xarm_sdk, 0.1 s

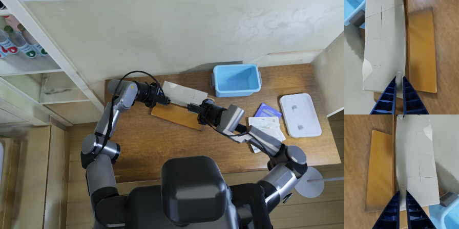R 455 -141 176, 52 33 -79, 84 -35 40, 9. L 528 31 175, 13 -59 -79, -84 35 -40, 9. Camera 61 15 1290, 32 -2 -95, -9 -100 -1
right.set_servo_cartesian([455.3, -141.5, 176.1, 153.0, -27.2, 80.4])
right.set_gripper_position(77)
left.set_servo_cartesian([528.2, 31.0, 174.8, -153.1, -27.1, -125.8])
left.set_gripper_position(78)

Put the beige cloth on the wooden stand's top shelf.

right.set_servo_cartesian([449.9, -140.4, 167.2, 154.7, -27.7, 79.6])
right.set_gripper_position(0)
left.set_servo_cartesian([522.3, 31.2, 167.2, -154.7, -27.7, -125.1])
left.set_gripper_position(0)
